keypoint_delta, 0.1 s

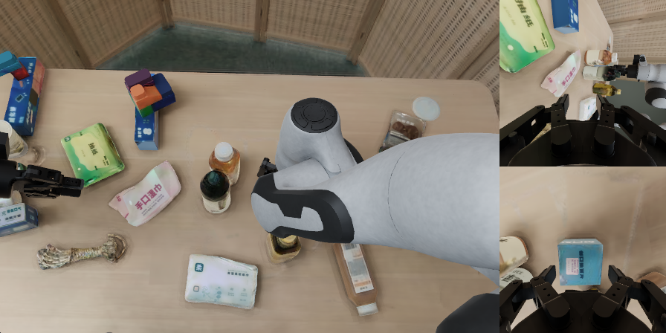R 113 812 282, 1 100 -1, 94 -1 -33, 85. L -345 759 261, 89 45 2, 45 -89 1, 45. Camera 895, 3 92 38, 100 -3 0

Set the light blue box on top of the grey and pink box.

R495528508493498501501501498 L500500500500500500500500500
